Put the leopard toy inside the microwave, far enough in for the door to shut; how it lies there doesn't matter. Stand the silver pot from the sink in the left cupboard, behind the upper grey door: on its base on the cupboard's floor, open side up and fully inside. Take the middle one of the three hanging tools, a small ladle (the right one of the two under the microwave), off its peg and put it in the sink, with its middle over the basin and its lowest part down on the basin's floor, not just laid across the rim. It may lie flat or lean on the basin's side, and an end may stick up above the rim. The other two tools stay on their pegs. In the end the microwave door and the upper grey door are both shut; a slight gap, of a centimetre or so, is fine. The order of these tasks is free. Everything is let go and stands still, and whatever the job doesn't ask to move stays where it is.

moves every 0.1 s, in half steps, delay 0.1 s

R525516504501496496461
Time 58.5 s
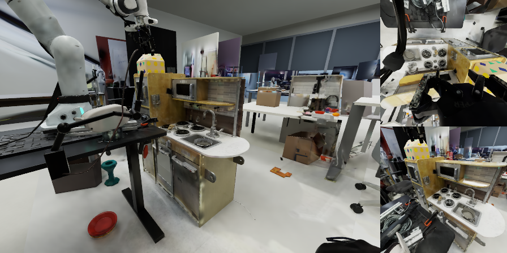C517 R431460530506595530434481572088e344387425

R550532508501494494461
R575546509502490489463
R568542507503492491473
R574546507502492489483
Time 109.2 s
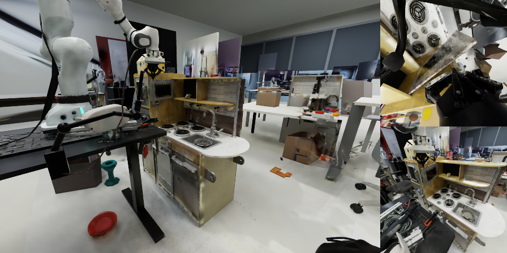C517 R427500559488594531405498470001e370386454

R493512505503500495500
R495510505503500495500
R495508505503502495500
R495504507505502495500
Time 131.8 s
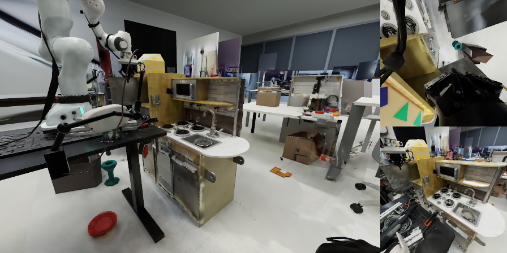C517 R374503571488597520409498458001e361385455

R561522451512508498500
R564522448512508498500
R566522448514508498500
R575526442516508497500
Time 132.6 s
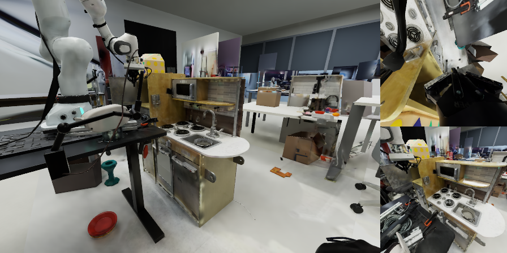C517 R390510558486594530407498464001e362384449

R567522454510508496500
R571522453509510494532
R575522455509512494532
R585526449511514494529
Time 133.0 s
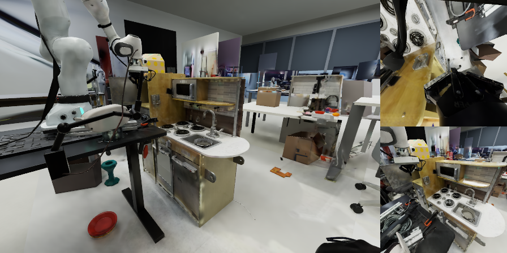C517 R399513552486593535405497468008e363384447

R570522458507510495519
R573526455507512493510
R580528456507514493500
R591534452507516493500
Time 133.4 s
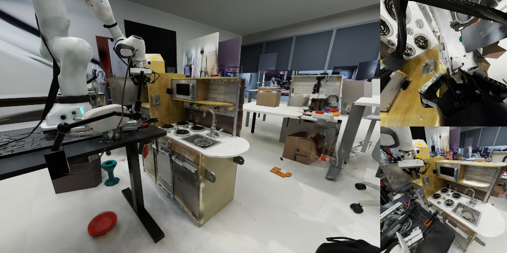C517 R408515546487590540404498473032e365385447

R576532458503512493500
R580534458503512493500
R584536459503514493500
R596538457505516493500
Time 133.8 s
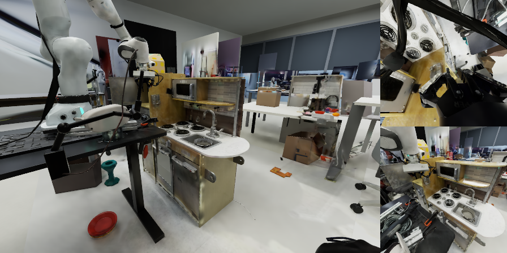C517 R417518541489588545402498479032e367385448

R583532465501514492500
R589534464501514492500
R591534464501514494500
R600538458503516495500
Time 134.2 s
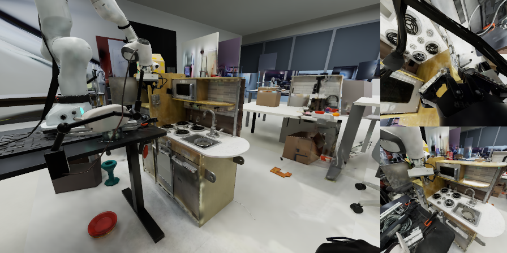C517 R427521536492587549401500485032e370385450

R583534463501514496500
R585536463502512498500
R585536463502514498500
R594540459504514499500
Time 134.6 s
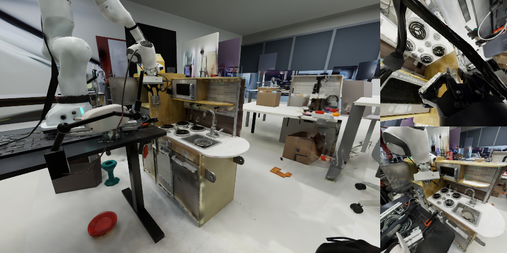C517 R437524531497585553400501493032e373387454

R577534464502512498500
R581538462502512500500
R584540459502512500500
R592544456504514499500
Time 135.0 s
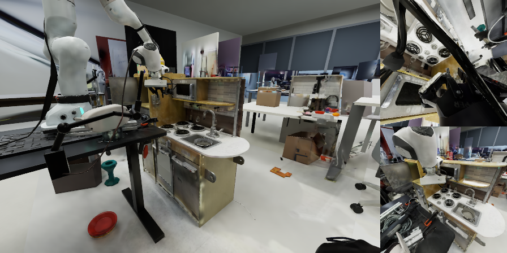C517 R447527527501583556400501499032e378388458

R576540460500512500500
R578546458500512500500
R578550460500514500500
R586556457502514500500
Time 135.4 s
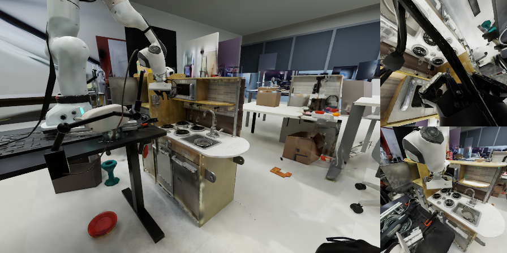C517 R458530522504581559400501506032e383391462

R591566452502516500500
R593574450502516500500
R589578452502516500500
R586584455500514500500
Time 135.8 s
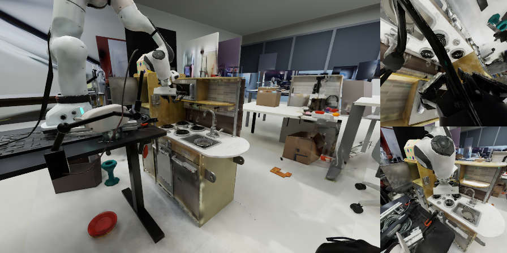C517 R469535517509578562401501514032e390395467

R584590457500514500500
R580592460500514502500
R576598460500514502500
R572604461498514502500
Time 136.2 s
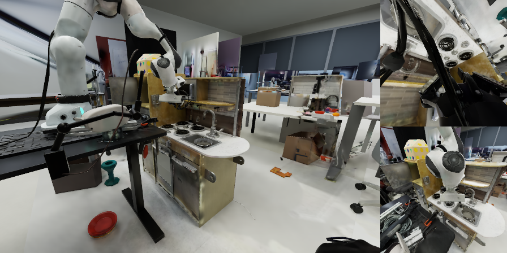C517 R480544513514576563402501521032e399402472

R569608462498512500500
R565612464498512500500
R563616467498512502500
R559618467498512502500
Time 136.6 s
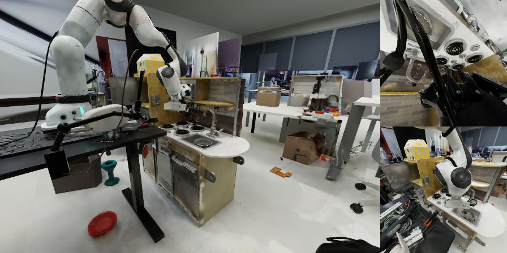C517 R490554510519575563404501528032e408412477

R542596474498510502500
R542596474498510502500
R544596474500510502500
R548598471500512502500
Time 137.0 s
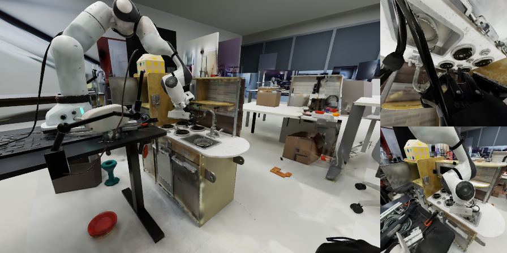C517 R497565507523574563405502532032e415422480

R538590473501510504500
R532586472501510504500
R526580475501508504500
R523572478501508504500
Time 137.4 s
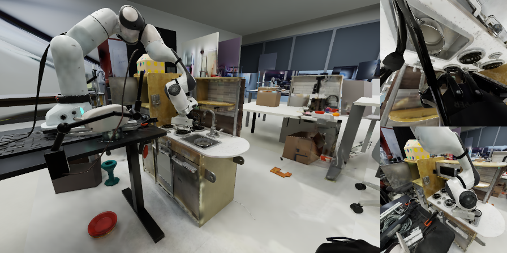C517 R503573505526573563407502537032e420430481

R519568479499506504500
R515562479499506504500
R511556480499506504500
R507552481499506504500
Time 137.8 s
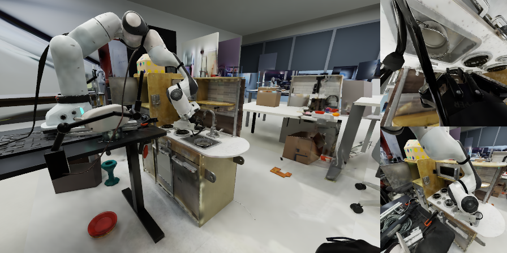C517 R507579504528573563408502538032e423436481

R505550481499506504500
R503548481501506504500
R503548479501506506500
R499544480499506506500
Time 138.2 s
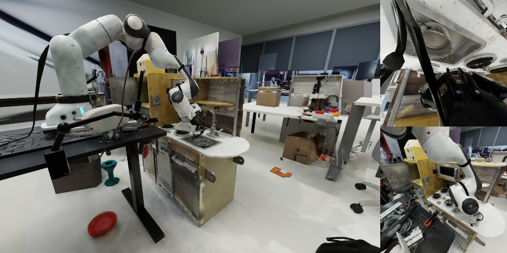C517 R509581504529572563408502540032e424439481

R497540480499504506500
R493536483499504506500
R491534483499504506500
R489532484499504506500
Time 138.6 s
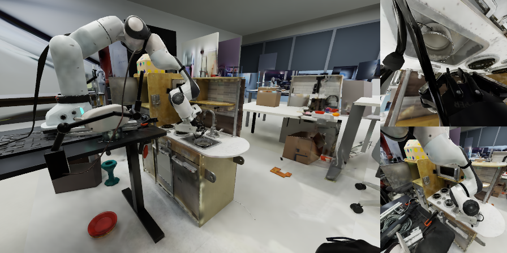C517 R510582504529572563408502540032e425441481

R489532484499504506500
R491528483499504506500
R494520487
R499510492
